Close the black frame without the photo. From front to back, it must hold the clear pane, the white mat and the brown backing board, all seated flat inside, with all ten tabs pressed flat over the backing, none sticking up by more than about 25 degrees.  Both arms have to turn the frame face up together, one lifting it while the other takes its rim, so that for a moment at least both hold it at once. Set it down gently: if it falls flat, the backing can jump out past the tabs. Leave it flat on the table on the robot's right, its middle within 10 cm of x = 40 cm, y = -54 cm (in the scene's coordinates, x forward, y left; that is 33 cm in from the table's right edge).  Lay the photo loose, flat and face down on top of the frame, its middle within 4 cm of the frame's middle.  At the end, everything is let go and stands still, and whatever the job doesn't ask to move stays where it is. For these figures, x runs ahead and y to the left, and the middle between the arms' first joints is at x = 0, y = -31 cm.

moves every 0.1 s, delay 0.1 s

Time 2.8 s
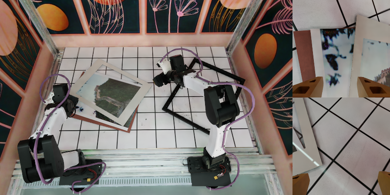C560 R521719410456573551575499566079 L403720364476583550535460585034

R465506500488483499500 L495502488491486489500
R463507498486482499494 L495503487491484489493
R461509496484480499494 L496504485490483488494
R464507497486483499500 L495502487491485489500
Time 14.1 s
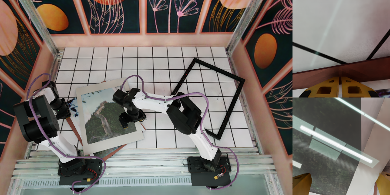C560 R485738345493599492587510549073 L395738356500600504454496589000

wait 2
R485498493499501506500 L499502493498500499500
R471497485498502512500 L500503486496501498500
R467496483498502513500 L500503484496501498500
R475495486498502512500 L496501483495501499500
R482493491499502511500 L493499481495501499500
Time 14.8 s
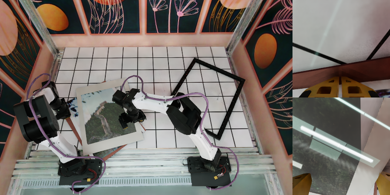C560 R484738343493599492587510548073 L395738356500600505454496589000

R489490496499501510500 L491496480495501500514
R495488499499501509500 L489493479495500501507
R500478502499501508500 L489486479494500502524
R504468505499501508500 L491478480494500502518
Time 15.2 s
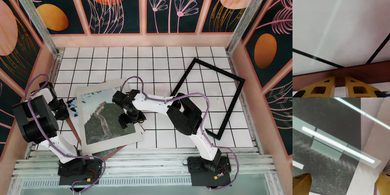C560 R484738343491599492587512548073 L393738355502600505454497589014

R509458508499501508500 L492470482495501502539
R513447510500501508500 L491461485496501503527
R515438514502502508500 L489456489498501504540
R515433517504501508500 L490455488498500504528
